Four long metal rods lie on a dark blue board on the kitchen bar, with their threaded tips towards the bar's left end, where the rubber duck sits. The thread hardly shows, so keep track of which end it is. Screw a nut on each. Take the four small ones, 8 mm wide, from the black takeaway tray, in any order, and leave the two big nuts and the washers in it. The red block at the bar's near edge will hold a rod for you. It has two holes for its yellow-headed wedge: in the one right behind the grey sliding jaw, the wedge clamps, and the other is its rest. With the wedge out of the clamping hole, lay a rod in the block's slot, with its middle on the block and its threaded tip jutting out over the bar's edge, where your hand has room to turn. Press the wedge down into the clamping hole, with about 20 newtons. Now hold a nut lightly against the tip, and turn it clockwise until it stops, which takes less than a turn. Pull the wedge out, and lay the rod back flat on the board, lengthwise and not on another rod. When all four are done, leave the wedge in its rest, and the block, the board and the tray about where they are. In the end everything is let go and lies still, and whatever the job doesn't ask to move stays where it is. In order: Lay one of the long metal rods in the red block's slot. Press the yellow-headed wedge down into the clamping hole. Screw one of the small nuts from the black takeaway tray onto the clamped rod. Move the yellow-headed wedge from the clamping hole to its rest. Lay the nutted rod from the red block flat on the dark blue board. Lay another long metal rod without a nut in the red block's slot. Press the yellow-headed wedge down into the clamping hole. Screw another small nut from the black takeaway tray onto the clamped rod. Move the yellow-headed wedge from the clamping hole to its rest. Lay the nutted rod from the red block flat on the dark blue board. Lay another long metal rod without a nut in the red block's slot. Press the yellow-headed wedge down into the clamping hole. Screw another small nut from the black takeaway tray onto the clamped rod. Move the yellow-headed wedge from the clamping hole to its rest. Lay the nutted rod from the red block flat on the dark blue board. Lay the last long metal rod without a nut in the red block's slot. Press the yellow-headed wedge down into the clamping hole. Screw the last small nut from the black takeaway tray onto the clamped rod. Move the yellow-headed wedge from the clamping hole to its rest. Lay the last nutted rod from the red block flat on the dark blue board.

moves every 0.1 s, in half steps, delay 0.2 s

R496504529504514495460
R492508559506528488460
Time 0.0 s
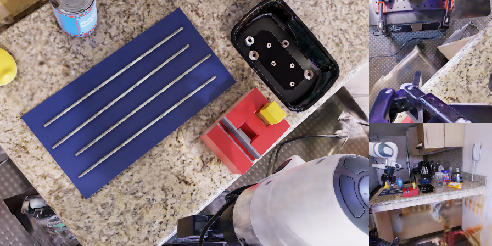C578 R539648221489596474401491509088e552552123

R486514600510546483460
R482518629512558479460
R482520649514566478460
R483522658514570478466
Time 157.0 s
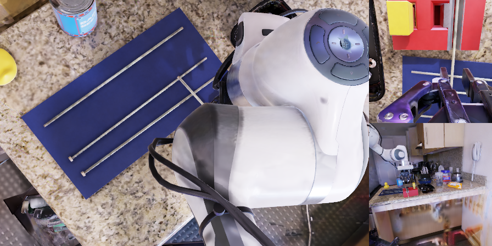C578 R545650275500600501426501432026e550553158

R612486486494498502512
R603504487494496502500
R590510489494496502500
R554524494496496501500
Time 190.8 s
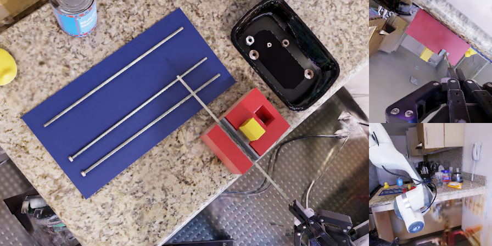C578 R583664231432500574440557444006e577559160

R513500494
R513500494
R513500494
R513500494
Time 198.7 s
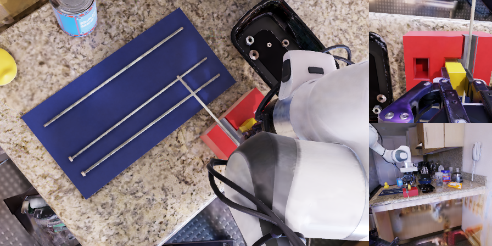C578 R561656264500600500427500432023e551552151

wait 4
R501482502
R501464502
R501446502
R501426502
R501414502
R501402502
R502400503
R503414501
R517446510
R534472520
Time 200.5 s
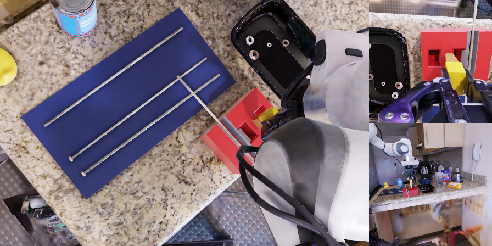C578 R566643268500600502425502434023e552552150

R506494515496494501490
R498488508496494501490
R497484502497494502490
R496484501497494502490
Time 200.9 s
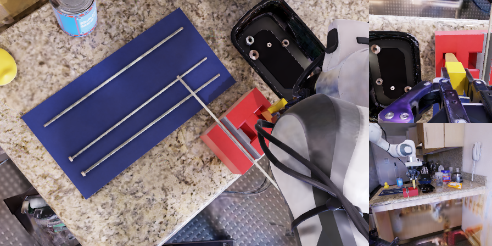C578 R571645272500600501425501434023e553553155

R496488501
R496492501
R496498501
R496502501
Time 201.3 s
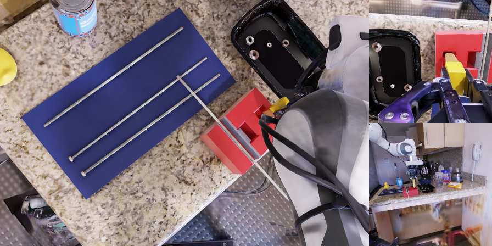C578 R571643272500600500426500433023e553553155

R496504501
R497502499
hold
hold
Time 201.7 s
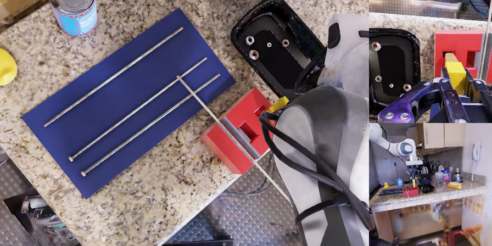C578 R570643272500600499427499432023e553553156

hold
hold
hold
R494506499502500499490
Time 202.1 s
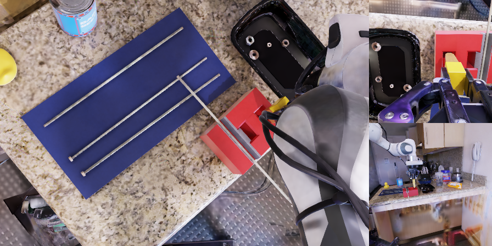C578 R570643272500600499426499432023e553553156

R493514500503500498490
R493526500
R497538499
R500548500
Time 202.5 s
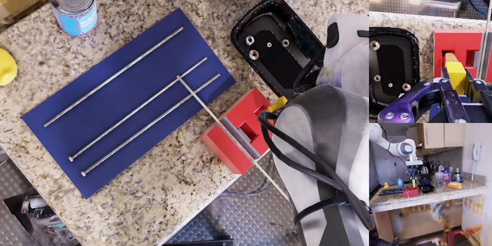C578 R570644272500600499427499432023e553553156

R501554502
R501548502
R501540502
R501528502
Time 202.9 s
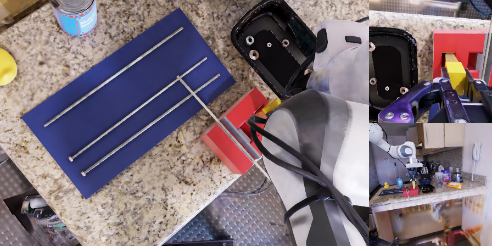C578 R569649272500600499427499432023e553553157

R501516502
R500510500
R500508500
R500508500
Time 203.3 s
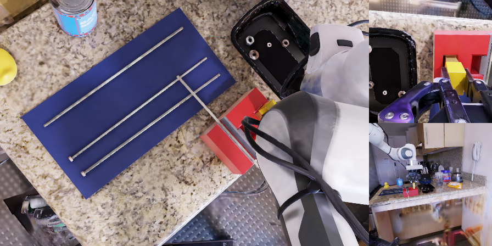C578 R569652272500600499427499432023e553553158

R500508500
R501506497
R499506496
R499506496
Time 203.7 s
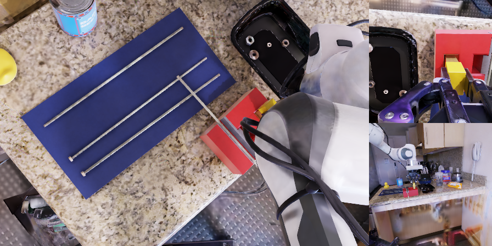C578 R569652272500600500427500432023e553553158

R499506496
R501506497
R501504497
R501504497
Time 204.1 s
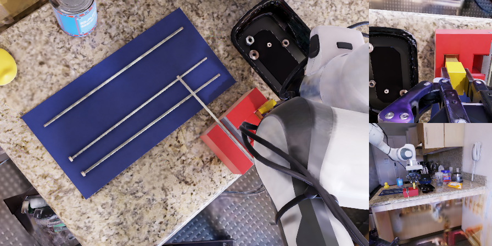C578 R569653272500600501427501432023e553553157

R501504497
R501504497
R501504497
R501504497
R501504497499500498525
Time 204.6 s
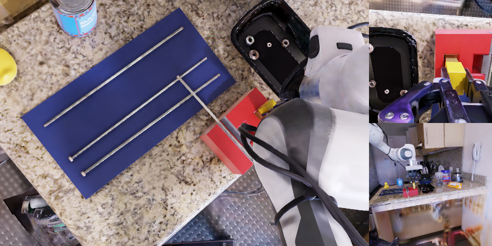C578 R569653272500600502426501433023e553553157

R501504497499500498525
R501504497497500499525
R502498503500500500518
R504490509503500501509
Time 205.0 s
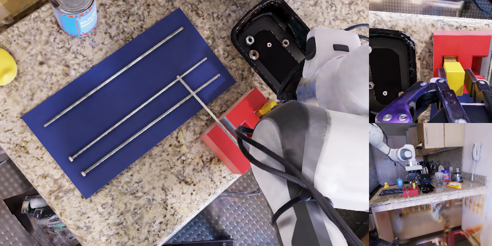C578 R569654271501600500426501432034e553553157

R505488511
R504488509
R505490507
R503492505
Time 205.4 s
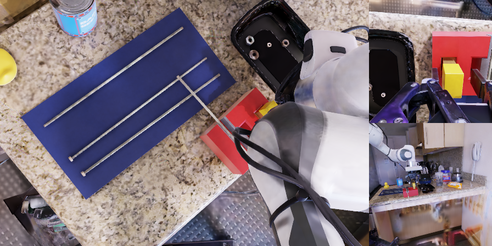C578 R569654271501600500426501432048e553553157

R504496502
hold
hold
R499474498
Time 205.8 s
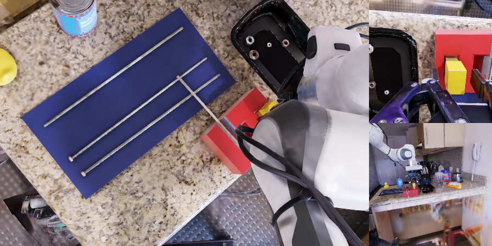C578 R569653272501600501426502433047e553553157

R499446498
R473438499
R447440498
R405468500497500502500
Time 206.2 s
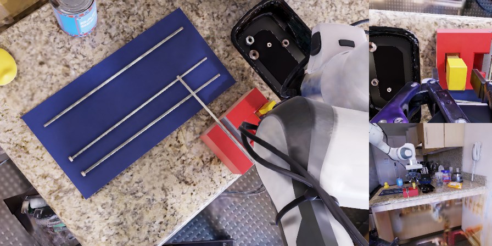C578 R569650273501600502426502433047e553553157

R373494503
R363520505495502503482
R365534506495502503482
R408562500495502503484
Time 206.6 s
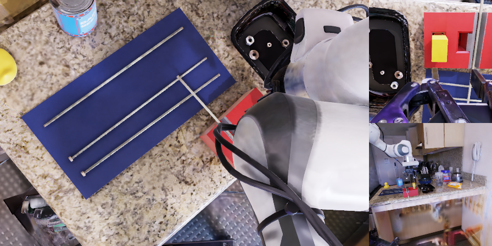C578 R558644274501600502427502432046e551553156

R447582500497502502493
R477588499
R492584498
R493574497
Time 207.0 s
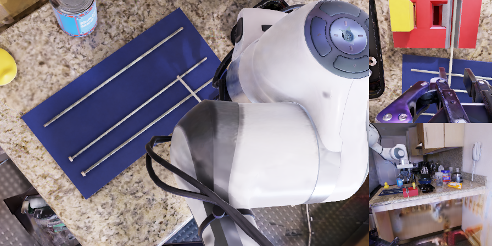C578 R544652275501600500427500432029e550554159

R493566497
R492546496
R492528496
R493514497
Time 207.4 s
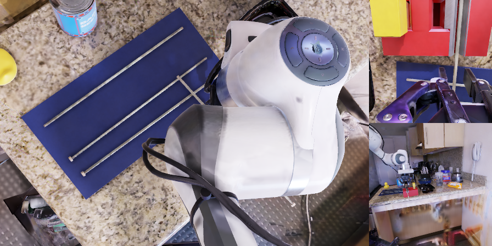C578 R544662275500600499427500432029e550555162

R493508497
R493506497
R494506495
R494504495
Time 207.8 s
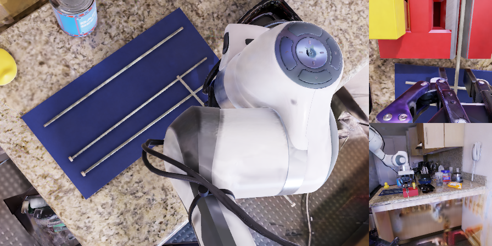C578 R544664275500600499427500432029e550555163

R497502495
hold
hold
hold
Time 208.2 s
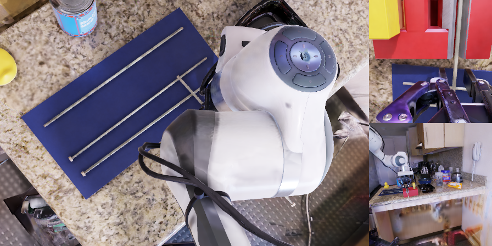C578 R543665274500600500426500432029e550555163

R502496499
R502496499
hold
hold
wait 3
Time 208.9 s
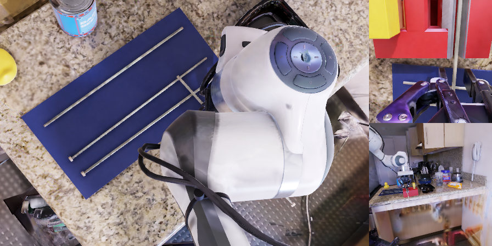C578 R543665274500600500426500432029e550555163

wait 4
R500500500500500500471
R500500500500500500471
R500500500500500500473
R500500500500500500482
R500500500500500500491
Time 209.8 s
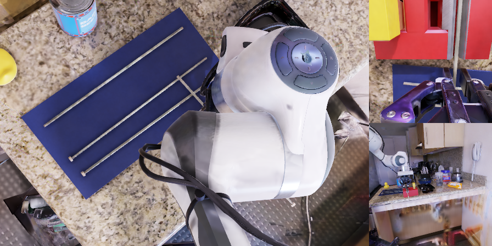C578 R543665274500600500426500433013e550555163

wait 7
R499474498
R499448498
R497420499
R497400499
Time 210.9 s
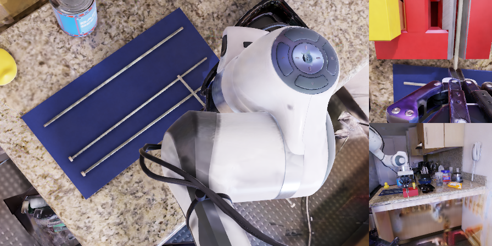C578 R543664274500600500426500433003e550555162

R488414511498524501497
R479438522497546502497
R468472534497564502497
R462496543495576503497
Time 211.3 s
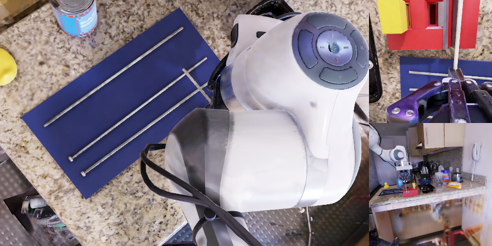C578 R543652274501600502422501437003e549554158

R459510550495580503497
R458516556494584502497
R458518558494584502496
R459516560496584501496
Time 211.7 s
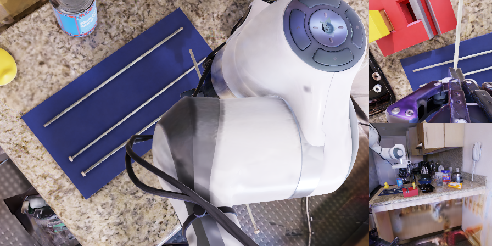C578 R538649278500600502405500470003e549554160

R461516559494584499496
R463516559494586499496
R465516558495586496496
R468516559495586496496
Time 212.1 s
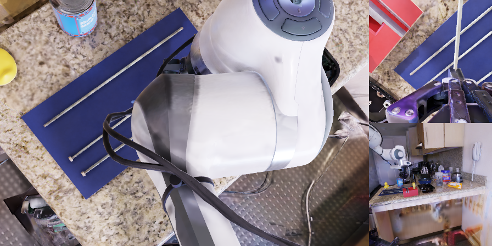C578 R531651284498600502401498514003e548556167

R468516559495584496496
R469516558495584496496
R476540550495572496496
R482564544495558496496
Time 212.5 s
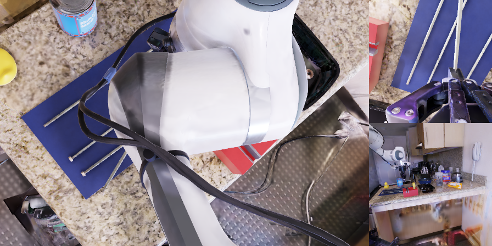C578 R525652291498600502416497555003e547559173

R492590535494536495496
R499604530497520495496
R504596527499510496496
R506582520499504496496
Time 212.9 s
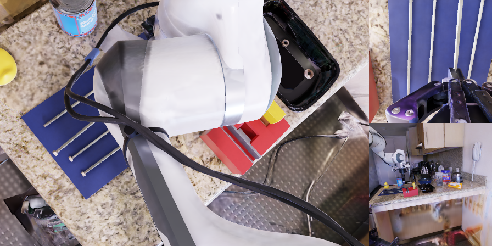C578 R521660294498600500435498576003e545563179

R507560514
R507544510
R504528509
R506520508
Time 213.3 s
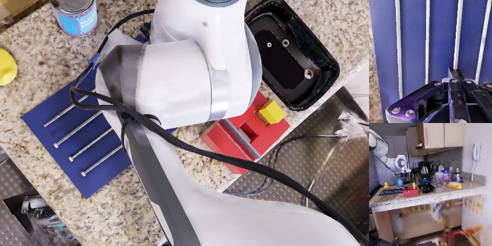C578 R521671296498600500437499577003e545566184

R506514508
R506514508
R506514508
R506514508
R505512507
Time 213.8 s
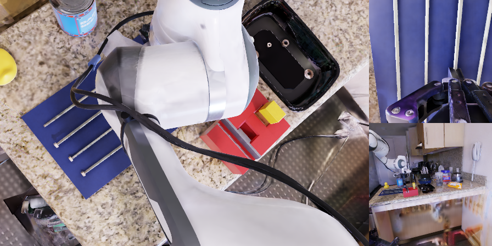C578 R521672296498600500437499577003e544566185

R502508506
R502504506
R501500504
R501498504
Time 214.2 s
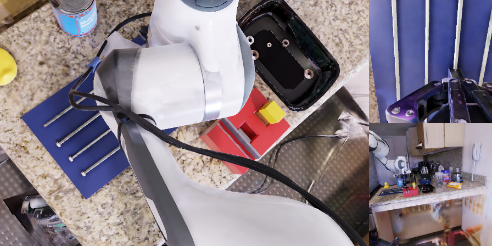C578 R521674296500600500437500577003e544567186

R501498504
R499498503
hold
hold
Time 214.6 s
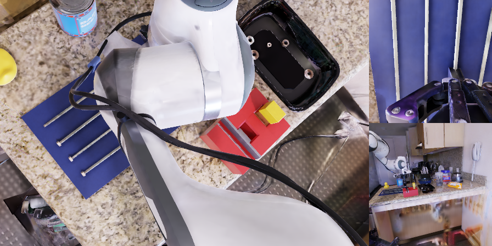C578 R522674297500600500437500578003e543567186

hold
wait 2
R499500498500500500522
R499500498500500500522
R499500498500500500521
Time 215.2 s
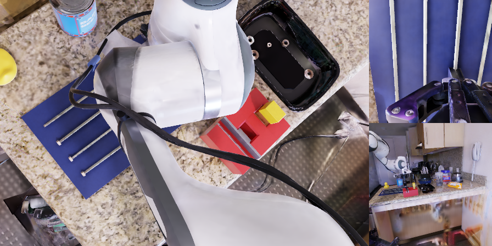C578 R522674297500600500437500578004e543567186

R499500498500500500512
hold
hold
hold
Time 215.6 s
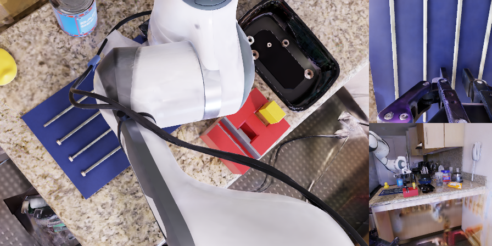C578 R522674297500600500437500578025e543567186

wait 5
R500484500
R497466502
R484466516500502500500
R475470524
R469480529
R475494524497502499500
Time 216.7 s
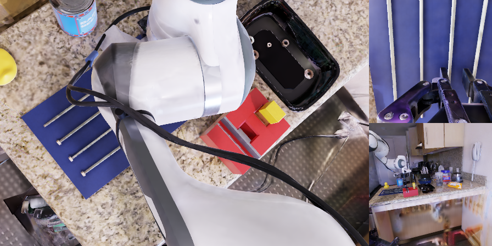C578 R520671299500600501437499578025e543567186

R482510523
R488520521
R491522518
R491520518
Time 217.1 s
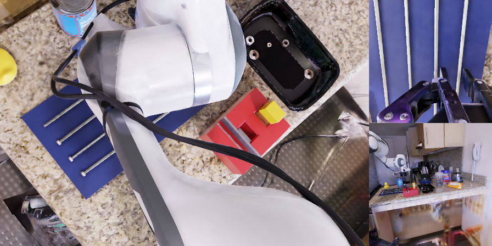C578 R517669301500600501438499578025e542569188

R493512515
R495512511
R497514507
R499516506
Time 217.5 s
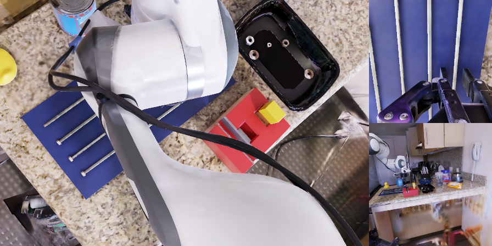C578 R515672303500600501438499579025e541571190

R501512504
R500508507
R500504507
R500502507
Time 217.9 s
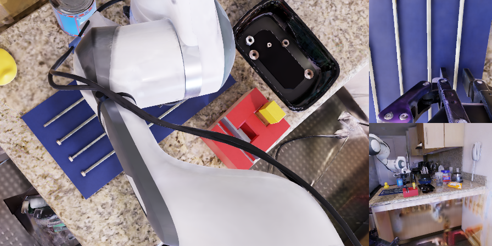C578 R515674303500600500438500579025e541572191

R500502507
R500502507
R500502507
R500502507
R501502504
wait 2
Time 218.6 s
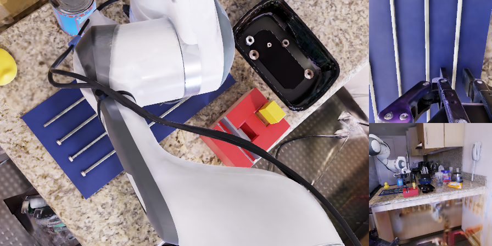C578 R515674304500600500438500579025e541572192

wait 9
R502498499
R502498499500502500475
R502498499500502500475
R499500498500502500477
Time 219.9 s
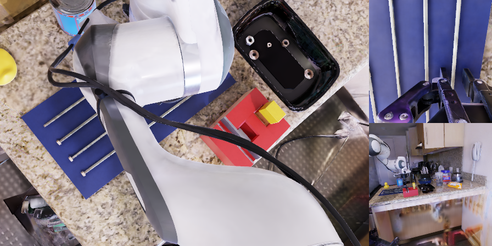C578 R515674304500600500438500579024e541572192

R499500498500500500486
R498500497498500501495
R498498497
R498498497
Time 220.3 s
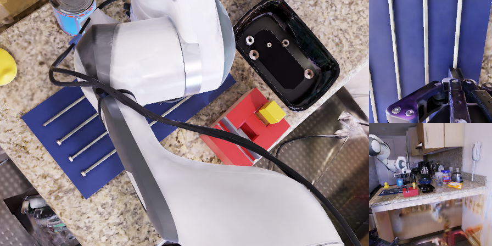C578 R515674304500600500438500579003e541572192

R498498497
R498498497
R498498497
R498498497
R498498497
R498488497
R498476497
R497432499
R496390501
R506366491503486501497
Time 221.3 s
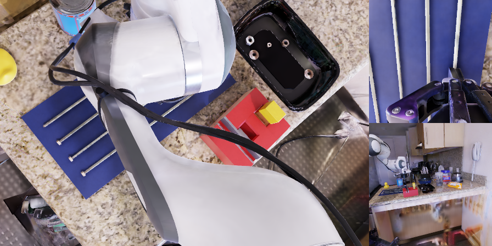C578 R516673304500600499438501579003e541572191

R515360480503472501497
R530402462501448502497
R544444450501432502497
R552482442501420502497
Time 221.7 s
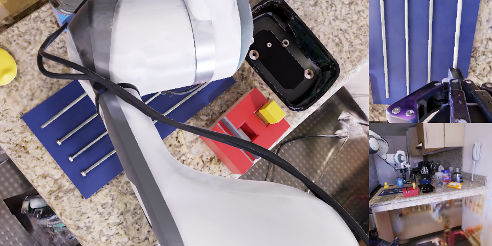C578 R516658303501600499433501574003e541569188

R557502434499416503497
R553504432501414504497
R548500433505412507497
R545498432505412507497
